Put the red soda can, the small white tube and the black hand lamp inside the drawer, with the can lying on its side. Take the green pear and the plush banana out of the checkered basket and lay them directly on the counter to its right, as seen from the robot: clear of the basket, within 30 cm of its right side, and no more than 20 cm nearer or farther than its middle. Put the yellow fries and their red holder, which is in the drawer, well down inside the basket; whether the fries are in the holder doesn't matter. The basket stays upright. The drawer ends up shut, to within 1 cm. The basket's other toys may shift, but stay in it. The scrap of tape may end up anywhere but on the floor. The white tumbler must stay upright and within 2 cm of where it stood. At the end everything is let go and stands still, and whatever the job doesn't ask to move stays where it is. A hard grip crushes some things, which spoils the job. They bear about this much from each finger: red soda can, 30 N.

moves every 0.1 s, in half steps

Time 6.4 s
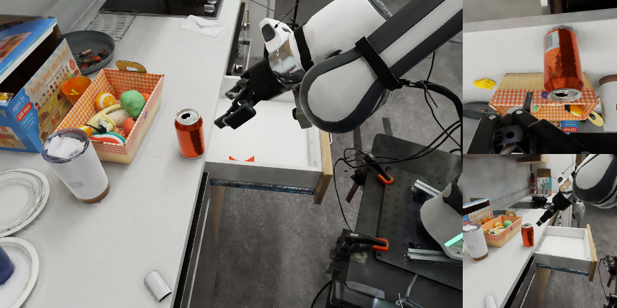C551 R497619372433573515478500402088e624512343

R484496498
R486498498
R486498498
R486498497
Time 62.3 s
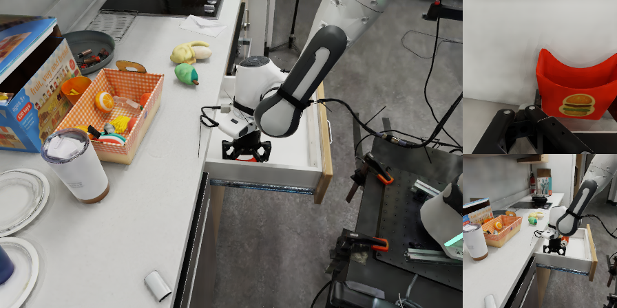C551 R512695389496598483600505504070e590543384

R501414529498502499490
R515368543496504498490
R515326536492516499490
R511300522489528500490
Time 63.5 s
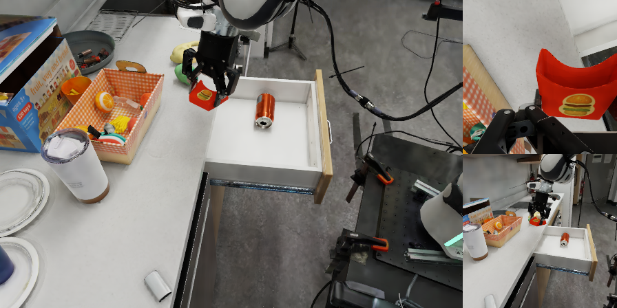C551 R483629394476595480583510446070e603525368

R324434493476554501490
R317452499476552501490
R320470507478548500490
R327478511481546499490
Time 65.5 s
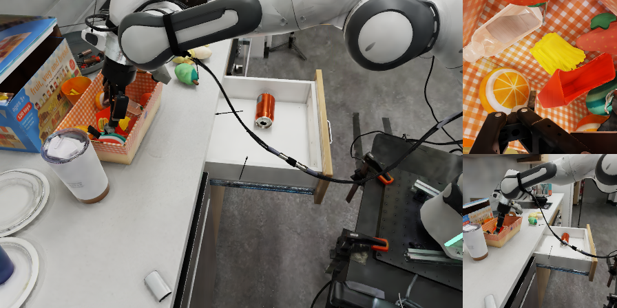C551 R425643391461590481542499409081e565570370

R498504506
hold
hold
hold
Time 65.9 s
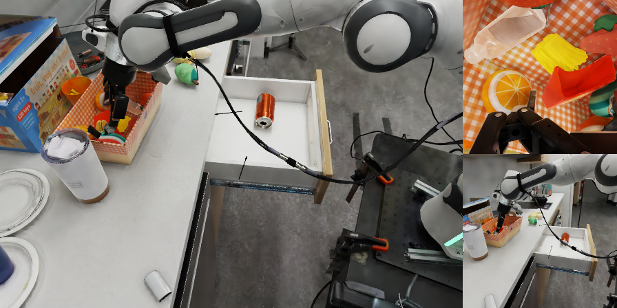C551 R425643392460590481541499409081e565570370

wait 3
R513472505
R526446511
R548420500500506496471
R569402485497512490471
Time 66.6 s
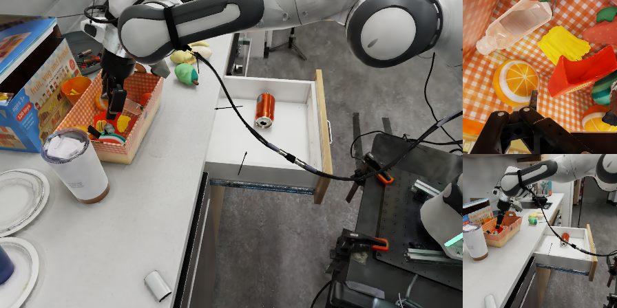C551 R425637394459589483539501408074e566566370

R595414437494526483474
R615434393492538473484
R629460352490550466492
R638476332492560462500
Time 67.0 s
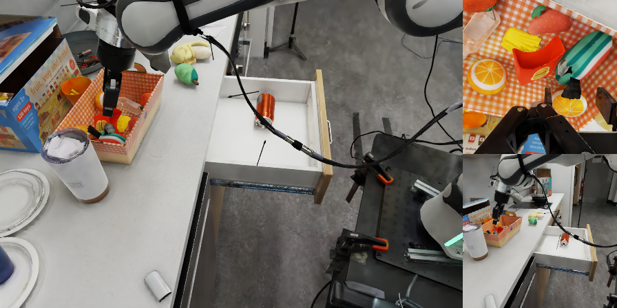C551 R433626379465593486520493402052e572550364

R635490322494566461500
R633498323496568462500
R626510329496568462500
R621516331495568459500
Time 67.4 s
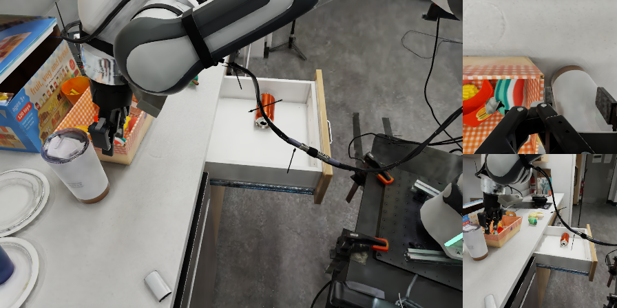C551 R444625348477597491485487402052e577538350

R612520336495568459500
R603522337495568459500
R595522346494564461500
R587522354495560464500
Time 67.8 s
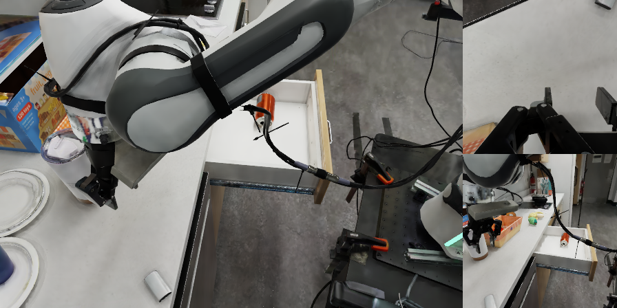C551 R455628320491599493451489414052e577536340

R577516374497554466500
R568514387495550470500
R556512404493542474500
R547514417491536475500
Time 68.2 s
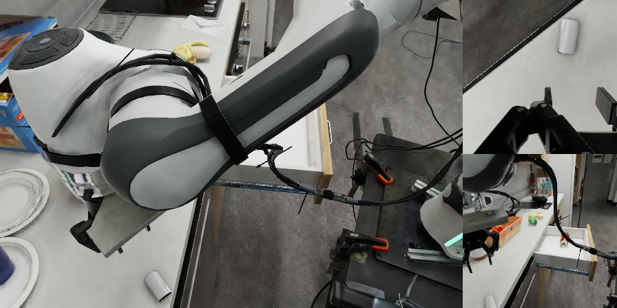C551 R463630302500600493430495429052e577536333

R539512436492528477500
R534510449491522479500
R529506466493514484500
R525504480493506486500e498504488
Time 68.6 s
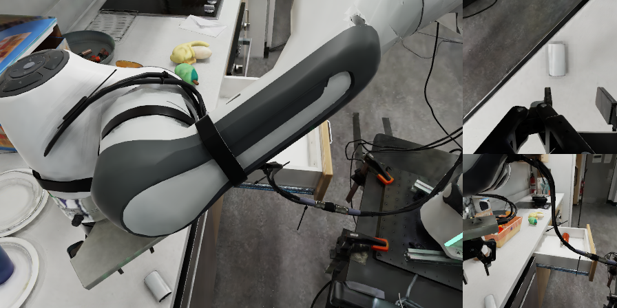C551 R465631295504600491423497437052e576538331

R523502490494502489500
R524500495494502489500
R525500493496500490500
R525498493494498489500
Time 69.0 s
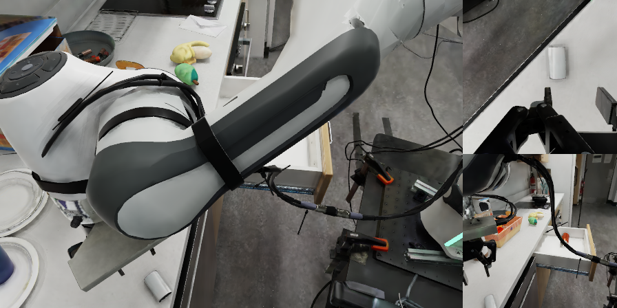C551 R466631295506599491421499438052e575538329

R519498495495498491500
R512498498496498494500
R506500500
hold
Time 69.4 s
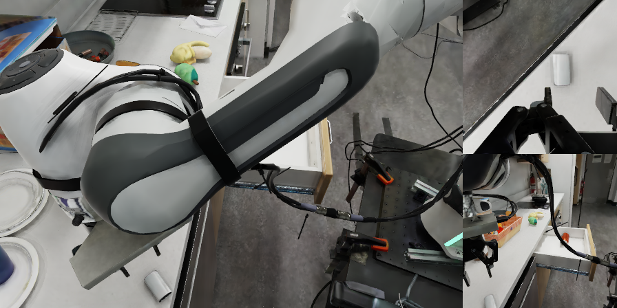C551 R468631294509599489421500438052e575538330

hold
hold
hold
R502528496500498500500
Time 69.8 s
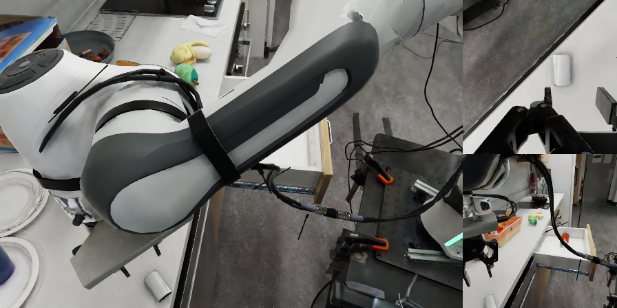C551 R468631294509599489422500438052e575538330

R505556493500496500500
R506582490501494503500
R505600487500494504500
R505594489500494504500
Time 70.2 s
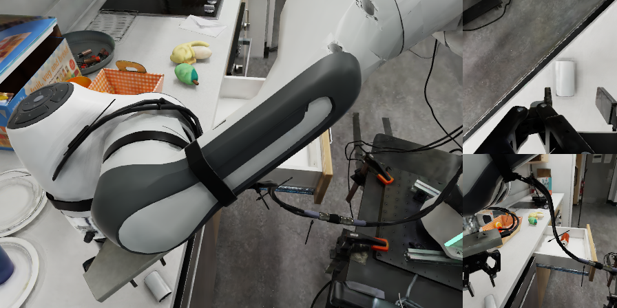C551 R469641293511599488424501436052e573541329

R506582491502494505500
R504564495502496505500
R503552497501498507500
R503542499503498508500
